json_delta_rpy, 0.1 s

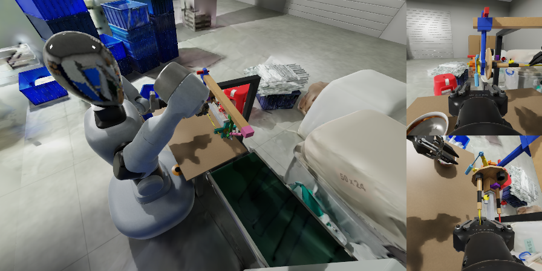R 465 69 629, 54 33 -77, 84 -11 54, 5. L 419 292 588, 98 -14 -17, -14 -99 1, 33. Camera 75 -585 1304, 32 57 -76, 87 -49 0

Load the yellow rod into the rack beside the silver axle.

{"right": {"position": {"x": -0.3, "y": -0.5, "z": -0.2}, "grip": 0.00}, "left": {"grip": 0.33}}
